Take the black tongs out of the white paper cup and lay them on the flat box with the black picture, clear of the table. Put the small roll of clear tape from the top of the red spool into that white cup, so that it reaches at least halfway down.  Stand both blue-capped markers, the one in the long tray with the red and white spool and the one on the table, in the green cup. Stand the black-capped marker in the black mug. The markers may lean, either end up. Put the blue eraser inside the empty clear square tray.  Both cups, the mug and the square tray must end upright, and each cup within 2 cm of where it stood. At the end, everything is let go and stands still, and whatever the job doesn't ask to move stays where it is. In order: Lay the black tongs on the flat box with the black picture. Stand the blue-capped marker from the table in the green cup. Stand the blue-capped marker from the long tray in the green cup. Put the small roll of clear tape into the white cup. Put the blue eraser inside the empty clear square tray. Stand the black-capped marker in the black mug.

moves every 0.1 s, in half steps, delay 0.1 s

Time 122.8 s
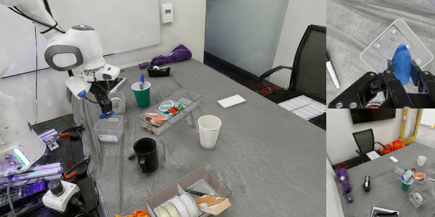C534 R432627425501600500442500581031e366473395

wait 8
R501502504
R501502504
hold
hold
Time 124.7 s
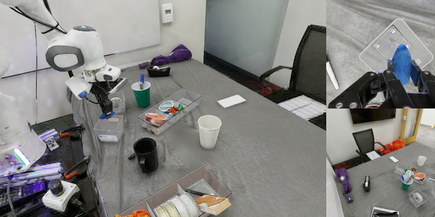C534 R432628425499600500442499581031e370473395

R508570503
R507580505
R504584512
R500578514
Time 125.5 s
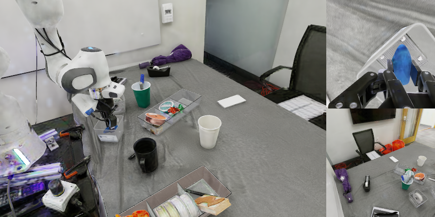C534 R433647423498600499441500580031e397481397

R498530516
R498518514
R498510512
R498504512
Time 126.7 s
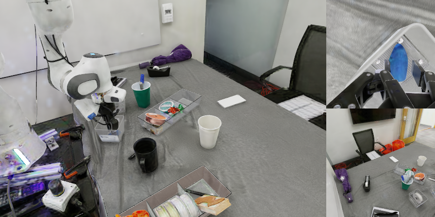C534 R433650425499600499441500581039e402484400

R492498503
R492498501
R494498501
R496498499
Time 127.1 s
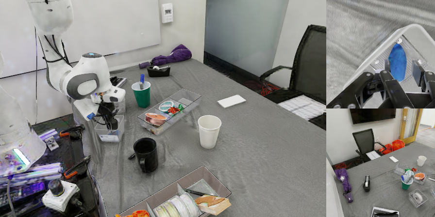C534 R433650425500600500442500581039e402484400

hold
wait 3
R500488500
R500478500
R500458500
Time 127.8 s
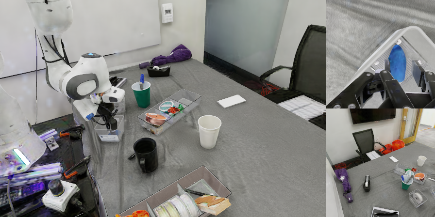C534 R432650426500600500441499581039e400483399

R501440496
R502420488
R503404481
R503398475494496499500
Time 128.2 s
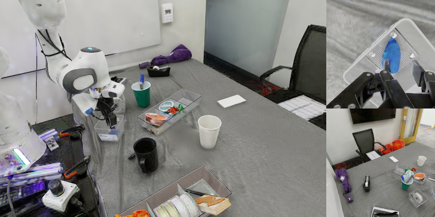C534 R433641428499600503443497582039e390478396

R502396473492494501500e314458514
R505406475488490504500
R509418479488490504500
R522436483489488508500
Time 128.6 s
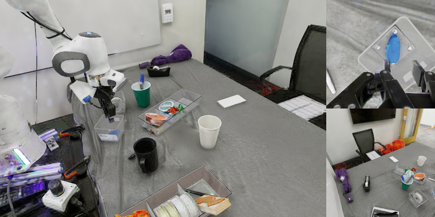C534 R434629425498600497441501581039e374474396

R535450489490488512500
R557462490488488518500
R575472487487486520500
R595482487485486524500
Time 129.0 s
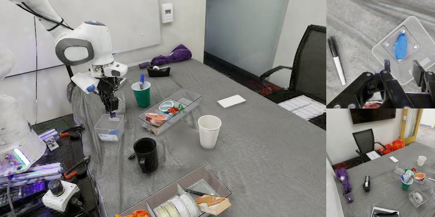C534 R442623421494599490436505577039e372474395

R607494489486488526500
R618508493486488528500
R624518495486490530500
R624536493486492532500
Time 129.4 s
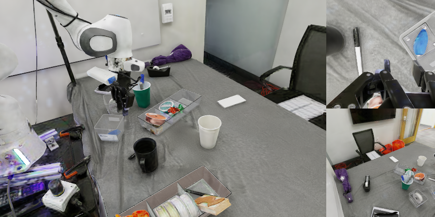C534 R455621418488597480431506572039e385476393

R624548493486492530500
R612564492490494528500
R600572494489494526500
R577574499493496521500
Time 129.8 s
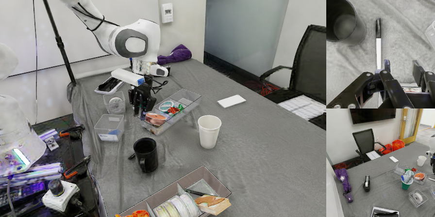C534 R472628413478593472426503568039e407486389

R561570503492496517500
R545556506494498513500
R535542507495498511500
R525524509497500508500
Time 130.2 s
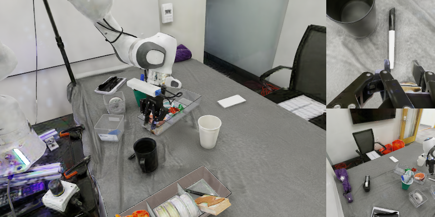C534 R478637413474592469425501566039e418494388

R517510508497500507500
R511500507
R509496507
R507496507
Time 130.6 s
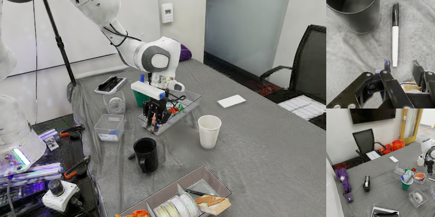C534 R479638413474591469425501566039e421496388

R505496505
R505498505
R503500506
R501502504
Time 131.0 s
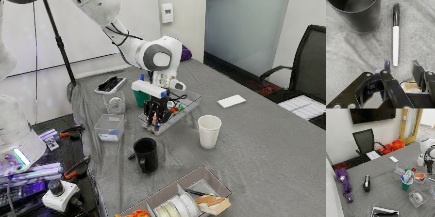C534 R480638413473591468425501566039e421497389

R499502504
R496500503
R496498503
R496498503
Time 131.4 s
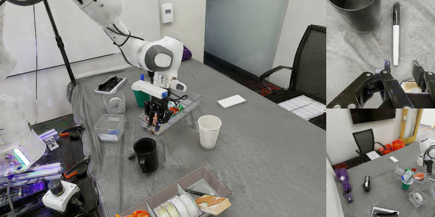C534 R480638413472590468425501566039e422498389

R496496503
R496496503
R498498502
R498498500
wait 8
R495512493
R490528487
R483552482
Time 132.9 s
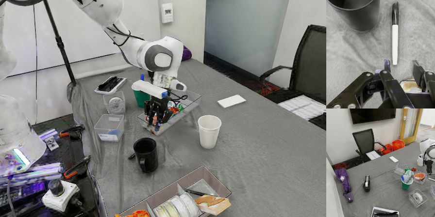C534 R479638413472590468425500567039e422498389

R481572476
R482582476
R486582476
R493568481501498494500
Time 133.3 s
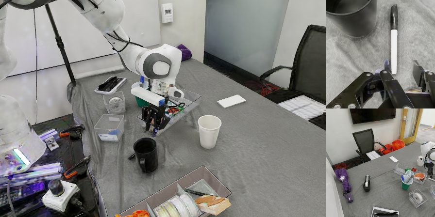C534 R475647410469590469426498567039e425500388

R498554486501498494500
R503542490499496494500
R503536492499496494500
R505530493499496492500
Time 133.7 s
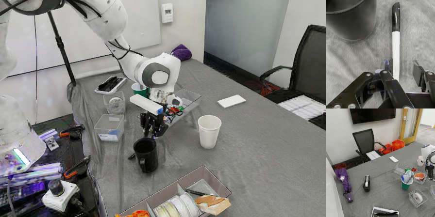C534 R474651409469590469426497567039e426502387

R505526495499498492500
R507522495499498492500
R507518495499498494500
R507518495499498494461
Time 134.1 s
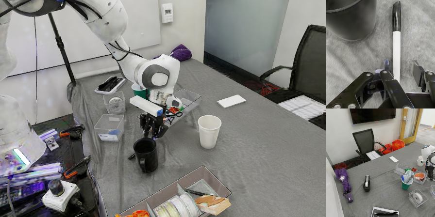C534 R474652408469590469426498567038e427503387

R507518495499498494461
R506516497499498494463
R502512500499498496473
R500506500500498498482
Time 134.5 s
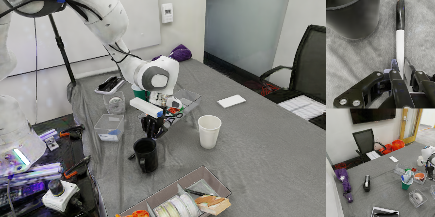C534 R475654408472591469425499567009e427503387

R500502502500498500490
R500502502500500500490
R500502502500500500490
hold
hold
hold
hold
R500500502
R500498502
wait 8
R496482499
R492466497
R487434494
R483404492
R481360493503500504490
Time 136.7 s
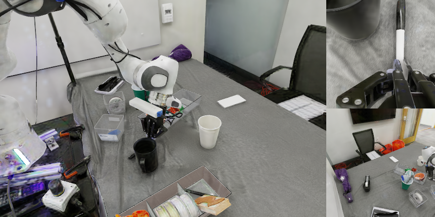C534 R475651407473591468425501566009e424500387

R479328493505498507490
R479306491507498509490
R476298489508498511490
R474302486515496508490
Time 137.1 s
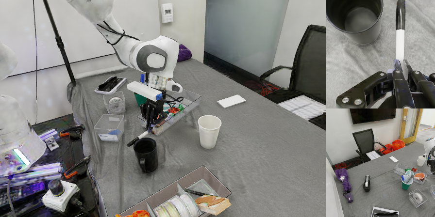C534 R476626408472592471426498567009e411489387

R473308484523492505490
R474332475536488495490
R473354467546484485490
R474390461555480476490
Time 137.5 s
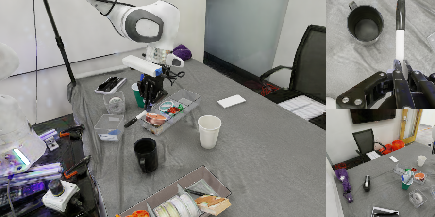C534 R477605406475595484423491564009e396480387

R478420459562478467490
R482450456563478461490
R484468456565478459490
R488480457565478457490
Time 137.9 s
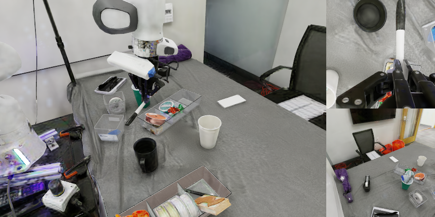C534 R478596400491599514416485553009e380474388

R492486461566478454490
R497488466564478453490
R504488469562480453490
R507488479554482456490
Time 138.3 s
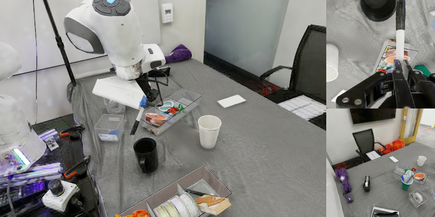C534 R477596392509589545410488541009e375473386

R507488489549482461490
R510494501538484468490
R511498507528486472490
R512510512521490479490
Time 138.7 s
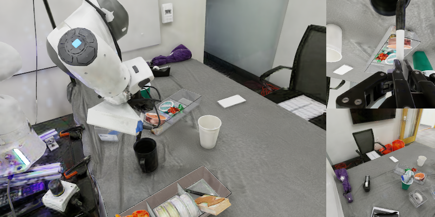C534 R477598388520577561406496535009e377474382

R510518517516492484490
R510512517512494486490
R512502514510494488490
R514492510509496489490
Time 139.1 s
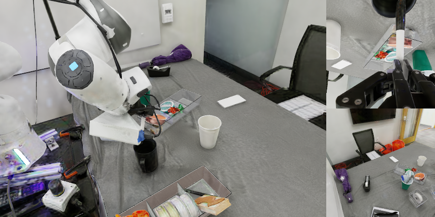C534 R476602389520574564406497533009e380474381

R513486508507498489490
R515482508507498489490
R515482508507498491490
R511484507505498493490
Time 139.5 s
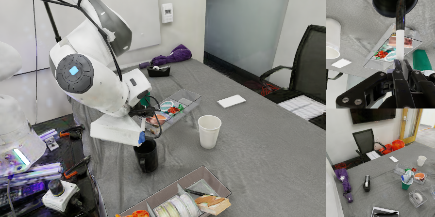C534 R477602389522573564406499533009e381474380

R509486507505498495490
R505488507
R503490508
R501494504
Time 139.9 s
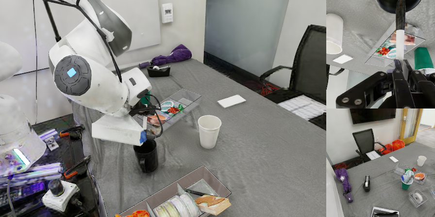C534 R478600390523572566405500533009e381474380

R500498502
hold
hold
hold
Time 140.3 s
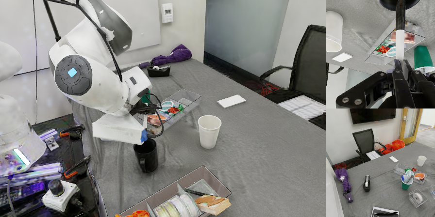C534 R478600390523571567405500532009e382475380

R504518499
R508534501
R510554501
R514574498
R513584494
R513590492
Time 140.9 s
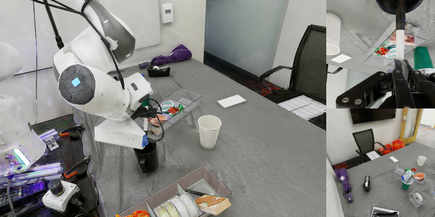C534 R478606391522570568405499532009e386476378

R511582492
R511574492
R511564492494500499490
R509556493494500499490
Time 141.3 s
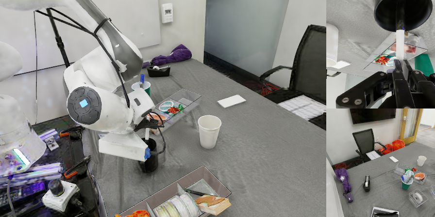C534 R479616391522570568405499532009e394479375

R507546493494500499490
R507540493494500499490
R507530493494500501490
R507524493494502501490
